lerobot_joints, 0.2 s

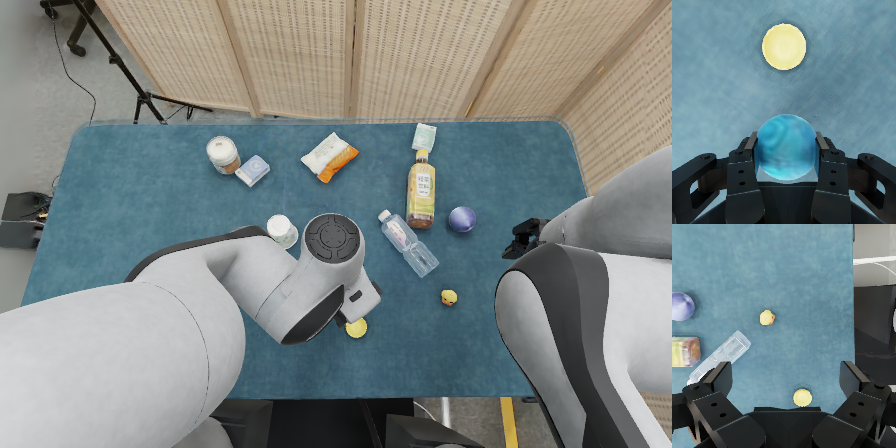R joints 0 -41 0 -154 0 112 45, 325 -251 314, -1 0 -100, -100 0 1, 85. L joints -20 1 -15 -155 0 155 56, 334 17 97, 0 0 -100, -69 72 0, 39. Camera 188 1 843, 37 3 -93, 10 -100 1
{"right_j1.pos": -0.2, "right_j2.pos": -41.0, "right_j3.pos": 0.3, "right_j4.pos": -154.1, "right_j5.pos": 0.3, "right_j6.pos": 112.5, "right_j7.pos": 44.7, "right_grip.pos": 100, "left_j1.pos": -20.1, "left_j2.pos": 0.9, "left_j3.pos": -14.6, "left_j4.pos": -154.7, "left_j5.pos": 0.5, "left_j6.pos": 155.3, "left_j7.pos": 56.0, "left_grip.pos": 46}

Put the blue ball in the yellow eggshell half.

{"right_j1.pos": -0.2, "right_j2.pos": -41.0, "right_j3.pos": 0.3, "right_j4.pos": -154.1, "right_j5.pos": 0.3, "right_j6.pos": 112.5, "right_j7.pos": 44.7, "right_grip.pos": 100, "left_j1.pos": -21.8, "left_j2.pos": 0.8, "left_j3.pos": -16.1, "left_j4.pos": -156.2, "left_j5.pos": 0.6, "left_j6.pos": 157.4, "left_j7.pos": 53.8, "left_grip.pos": 0}
